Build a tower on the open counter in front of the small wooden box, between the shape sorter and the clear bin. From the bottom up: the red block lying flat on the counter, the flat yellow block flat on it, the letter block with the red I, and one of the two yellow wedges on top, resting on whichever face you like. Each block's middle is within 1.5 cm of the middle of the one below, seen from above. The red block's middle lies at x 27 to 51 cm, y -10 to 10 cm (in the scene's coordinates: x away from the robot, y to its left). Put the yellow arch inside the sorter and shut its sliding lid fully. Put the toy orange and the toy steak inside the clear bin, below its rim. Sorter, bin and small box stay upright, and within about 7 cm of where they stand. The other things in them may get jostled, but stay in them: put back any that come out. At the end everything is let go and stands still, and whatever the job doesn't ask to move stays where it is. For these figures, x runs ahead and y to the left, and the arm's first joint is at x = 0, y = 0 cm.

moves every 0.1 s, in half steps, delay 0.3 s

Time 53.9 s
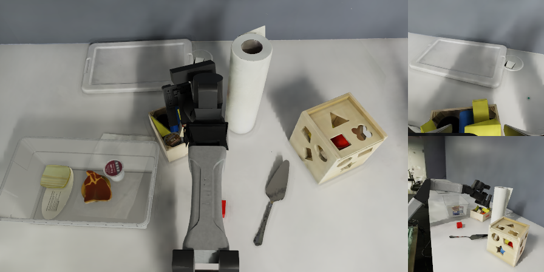C559 R486667372468546582594505534074

R500490503
R500510503500498500500
R498528504497498500500
R497534505494498500500
R496536504494496500500
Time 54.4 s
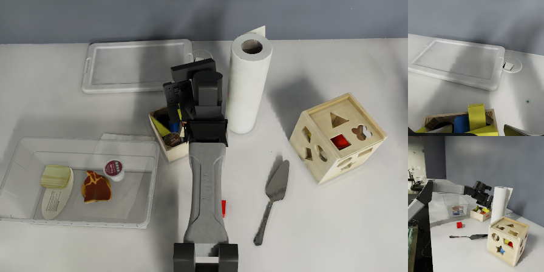C559 R486669376469546583594505533074

R497522503
R497508500
R496498498
R496496498
R496496498
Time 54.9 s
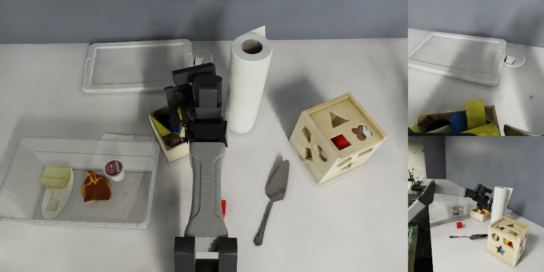C559 R486674377469549582594506533074

R496496498
R496496498
R496496498
R497496500
hold
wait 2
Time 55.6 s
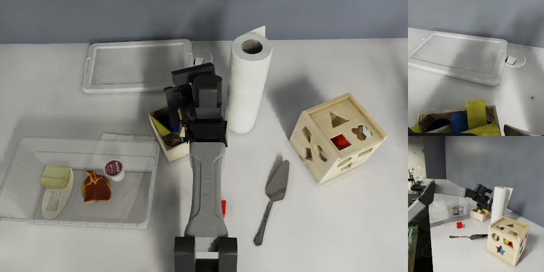C559 R486674376468548581594505534074

hold
hold
hold
hold
hold
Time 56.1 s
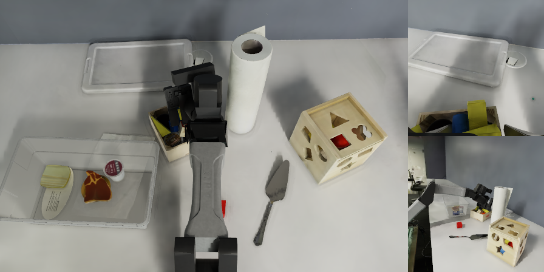C559 R486674377467548581594505535074

R501502499500502500495
R501502499500502500495
R501502499500502500490
R501502499499502501490
R501502499499502501490
R500502500499502501490
R500502500499500501495
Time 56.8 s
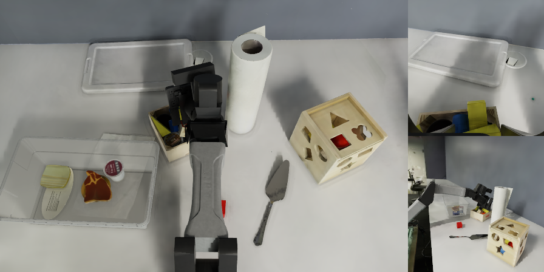C559 R486674377467548581594505535065

R501502499500500500490
R501502499500500500495
R501502499500500500495
R501502499500500500495
R501502499500500500505
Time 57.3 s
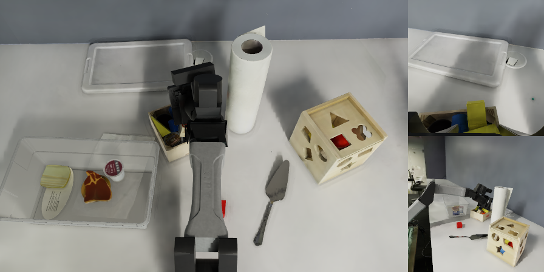C559 R486674377467548581594505535056

hold
hold
hold
hold
hold
R497470497506500500500
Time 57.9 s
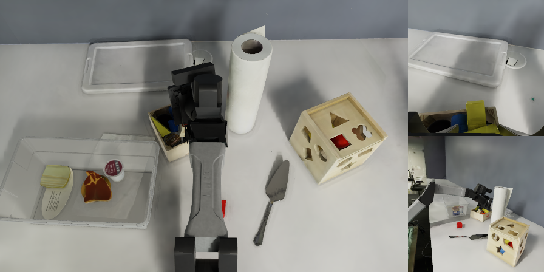C559 R486674377467548582594505535056

R497438497511500501500
R495412494516498500500
R491386492523498499500
R493360483526498499500
R495348473528500499500
R512376447516496491500
